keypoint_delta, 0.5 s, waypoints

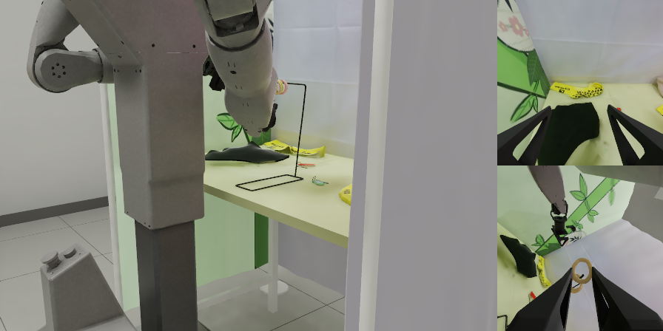R 1 40 1204, -9 -35 93, 40 -87 -28, 30. L -19 65 1618, 75 39 54, 60 -4 -80, 89. Camera 338, 0 22 98, 100 1 0

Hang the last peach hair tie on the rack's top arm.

R505499502503499500499507503 L498499501
